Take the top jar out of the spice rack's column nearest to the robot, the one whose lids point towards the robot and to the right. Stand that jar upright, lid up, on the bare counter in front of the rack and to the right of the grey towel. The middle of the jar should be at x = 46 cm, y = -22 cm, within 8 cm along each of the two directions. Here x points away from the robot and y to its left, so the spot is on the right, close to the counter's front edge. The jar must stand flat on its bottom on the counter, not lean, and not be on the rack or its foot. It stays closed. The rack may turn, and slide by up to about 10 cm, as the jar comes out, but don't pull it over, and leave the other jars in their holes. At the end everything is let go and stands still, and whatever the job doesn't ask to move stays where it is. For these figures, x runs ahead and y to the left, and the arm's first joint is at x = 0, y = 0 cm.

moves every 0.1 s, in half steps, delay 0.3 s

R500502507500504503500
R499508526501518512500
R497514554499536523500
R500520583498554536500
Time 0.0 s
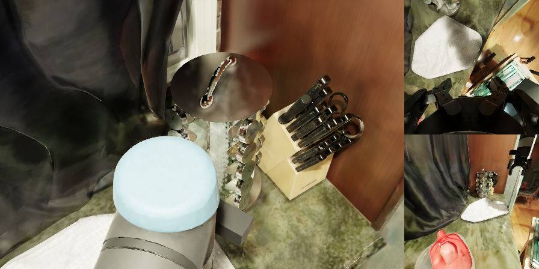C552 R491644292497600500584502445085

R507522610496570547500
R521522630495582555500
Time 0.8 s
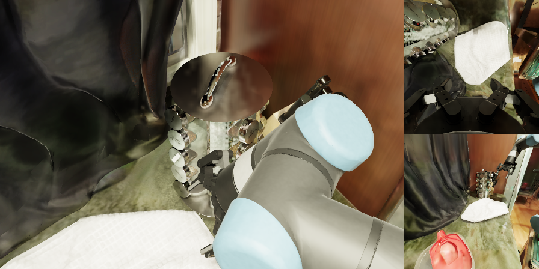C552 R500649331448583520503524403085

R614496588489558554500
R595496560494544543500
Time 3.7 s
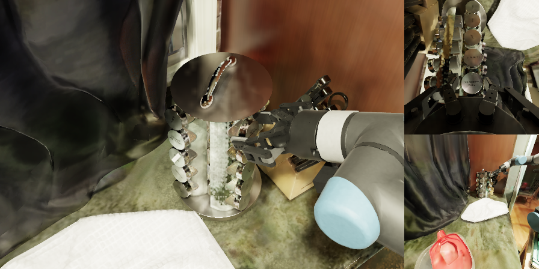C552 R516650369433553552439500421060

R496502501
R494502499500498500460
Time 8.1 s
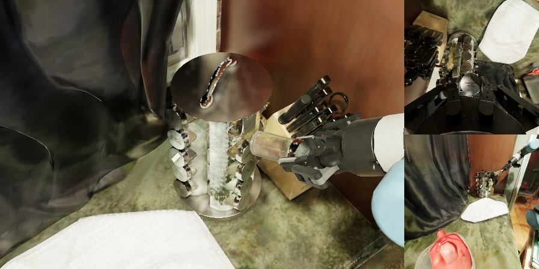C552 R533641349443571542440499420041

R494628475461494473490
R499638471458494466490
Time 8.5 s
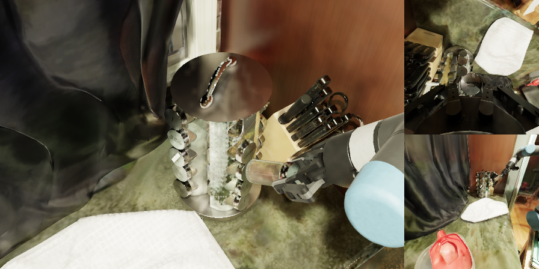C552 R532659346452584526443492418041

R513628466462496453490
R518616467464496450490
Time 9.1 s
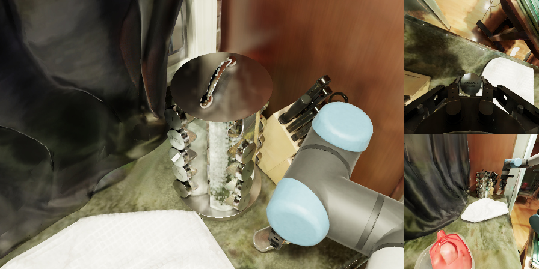C552 R535692337494599490441489420041

R514540488489498464490
R509528491493498473490
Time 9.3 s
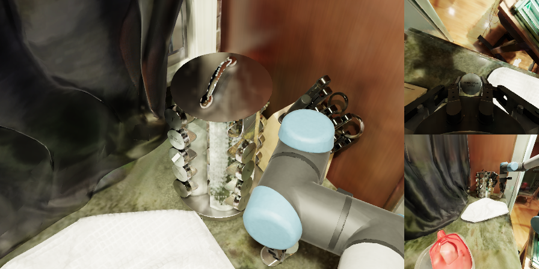C552 R537698335510598484440493421041

R504520495496498483490
R500512497497500492490
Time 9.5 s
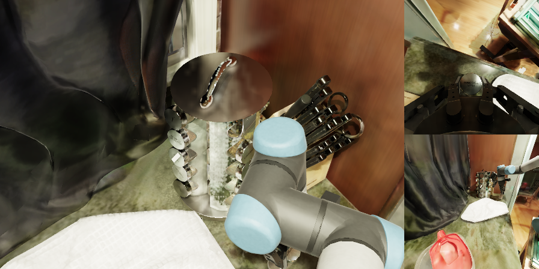C552 R539702334522596480440498420041

R499508498
R499506498
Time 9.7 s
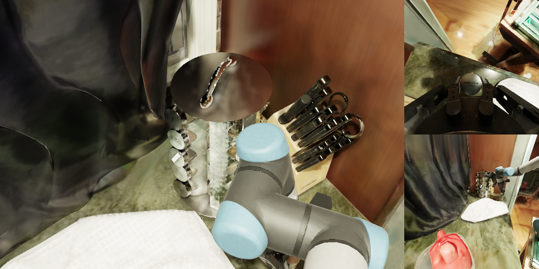C552 R540703333528594479440500420041

R500506500
R500506500
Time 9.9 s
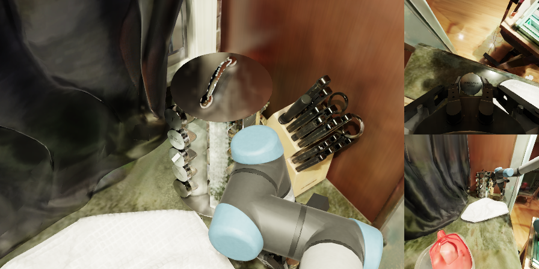C552 R540704333529593479440501420041

R500504500
hold
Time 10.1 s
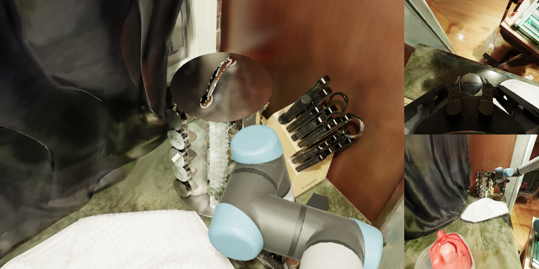C552 R539704333529593479440501420041

hold
R500504500
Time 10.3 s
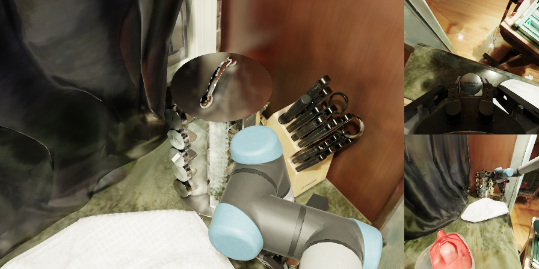C552 R540704333529593479440500420041

R500504500
R500506500
hold
R499504498
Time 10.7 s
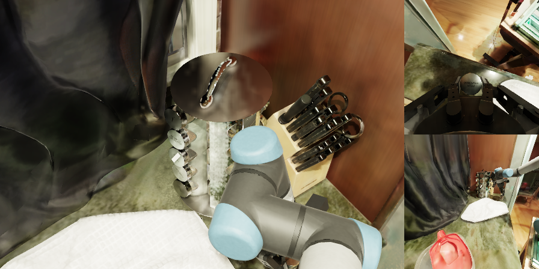C552 R540705333529593479440500420041

R499504498
R500504500
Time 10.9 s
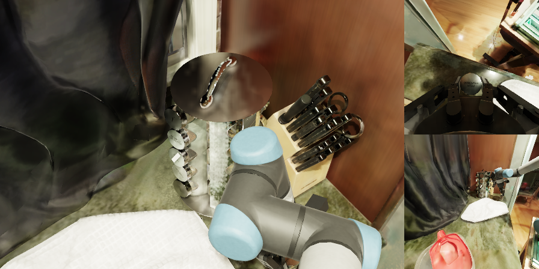C552 R540705333529593479440500420041

R500504500
R500506500
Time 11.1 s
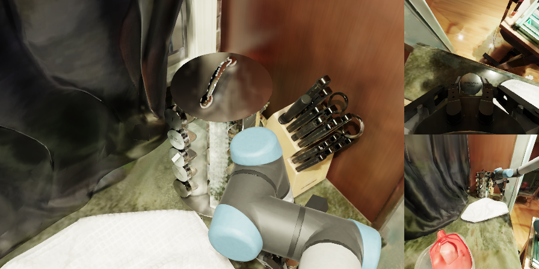C552 R539705333529593478440500420041

R500504500
R500504500
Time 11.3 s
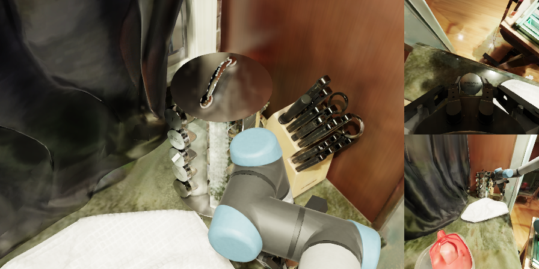C552 R539706333529593478440500420041

R500500500
hold
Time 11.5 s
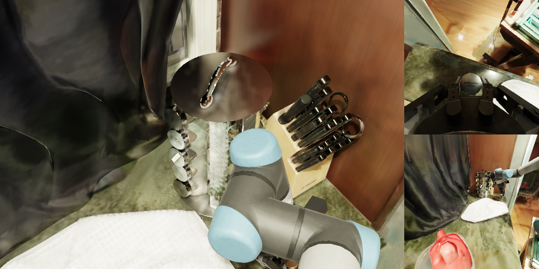C552 R539706333529593479440500420041

hold
hold
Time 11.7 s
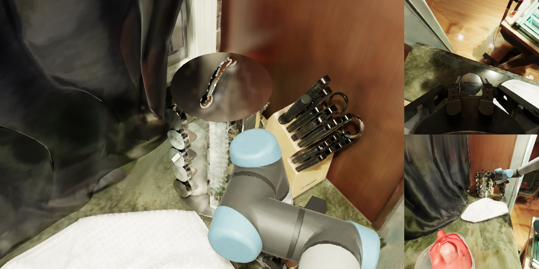C552 R539706333529593479440500420041

R500500500500500500540
R500500500500500500540
R500500500500500500540
R500498500500500500538
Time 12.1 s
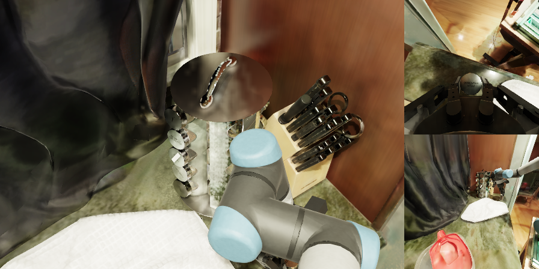C552 R539706333529593479440500420044

R500482500500500500525
R500464500500500500513
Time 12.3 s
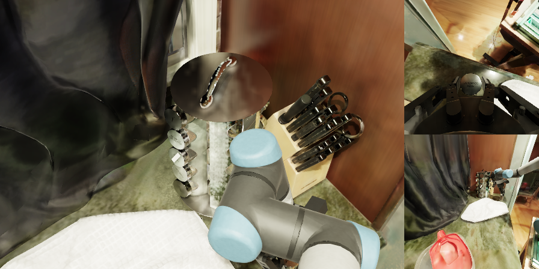C552 R539706333529593479440500420060

R500420500
R501386502
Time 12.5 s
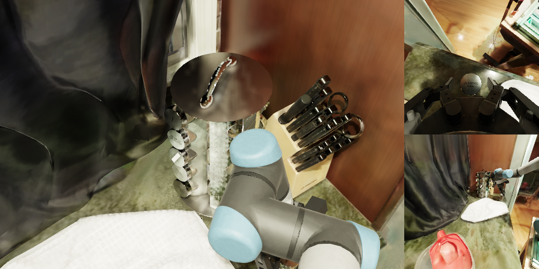C552 R539705333529593478440500420085

R501410502
R501458502
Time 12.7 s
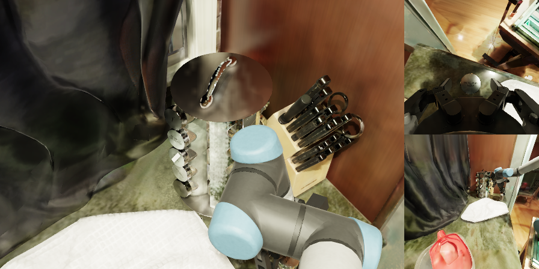C552 R539701333529593478440500420085

R500496500
R500494500
